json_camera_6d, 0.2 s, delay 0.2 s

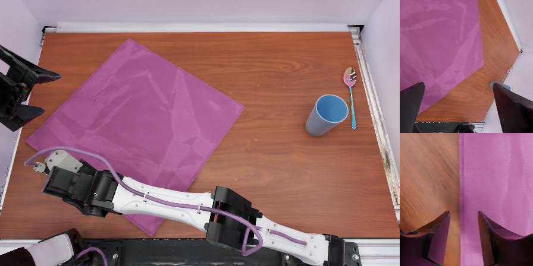R -290 149 794, -50 -2 86, 57 -76 32, 37. L -325 -85 618, 21 -35 91, 58 -71 -40, 87. Camera 851, 0 -38 -92
{"right": {"position": [-0.290, 0.149, 0.794], "rotation": [-0.651, -0.652, -0.390, 0.569, -0.758, 0.317], "gripper": 0.037}, "left": {"position": [-0.325, -0.085, 0.618], "rotation": [-0.790, -0.611, -0.055, 0.578, -0.710, -0.403], "gripper": 0.087}}

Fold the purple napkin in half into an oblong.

{"right": {"position": [-0.287, 0.162, 0.813], "rotation": [-0.668, -0.649, -0.364, 0.568, -0.761, 0.313], "gripper": 0.036}, "left": {"position": [-0.325, -0.085, 0.618], "rotation": [-0.790, -0.611, -0.055, 0.578, -0.710, -0.403], "gripper": 0.087}}
